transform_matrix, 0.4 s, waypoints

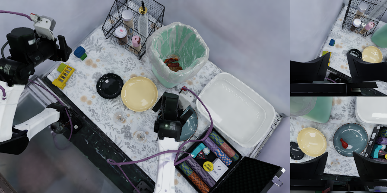R 357 -97 160, 54 6 -84, 6 -100 -3, 91. L 247 411 300, 75 33 -57, 40 -91 1, 59. Camera 188 -95 963, 18 16 -97, 66 -75 0
right matrix: 0.839 0.059 0.541 0.357 0.033 -0.998 0.057 -0.097 0.543 -0.029 -0.839 0.160; gripper: 0.091
left matrix: 0.521 0.404 0.752 0.247 0.238 -0.915 0.327 0.411 0.820 0.008 -0.573 0.300; gripper: 0.059

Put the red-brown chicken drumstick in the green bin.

right matrix: 0.869 -0.010 0.495 0.338 -0.010 -1.000 -0.003 -0.123 0.495 -0.003 -0.869 0.099; gripper: 0.092
left matrix: 0.522 0.404 0.751 0.247 0.238 -0.915 0.327 0.411 0.819 0.008 -0.574 0.300
